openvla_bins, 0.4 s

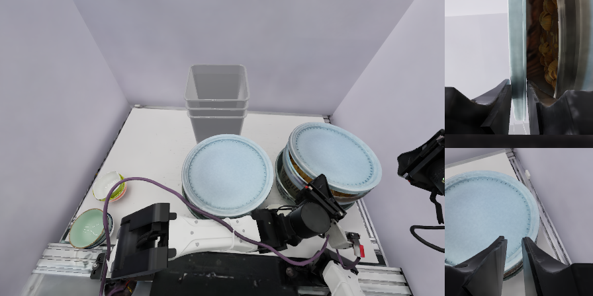R 396 22 369, 40 -49 78, 90 36 -24, 16. L 278 95 496, 81 -39 44, -11 65 75, 15. Camera 711, 1 -58 -81

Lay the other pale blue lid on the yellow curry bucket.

128 128 128 128 128 128 43 128 129 128 128 128 128 0
